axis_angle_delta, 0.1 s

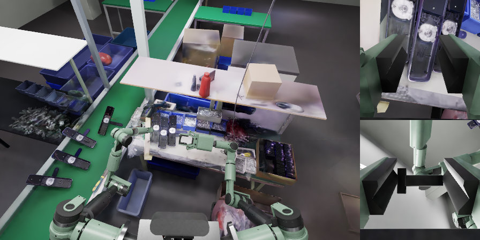R 522 -4 295, 3 99 16, -70 13 -70, 42. L 646 217 197, 58 -38 -72, -3 -90 44, 28. Camera -108 5 1244, 63 0 -77, 2 -100 2

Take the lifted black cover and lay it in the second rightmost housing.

right position: 0.0 0.0 0.0; rotation: -0.50 0.00 0.86 0.1; gripper: 3.1
left position: -7.2 -10.6 5.8; rotation: -0.37 -0.45 -0.81 22.0; gripper: 3.0
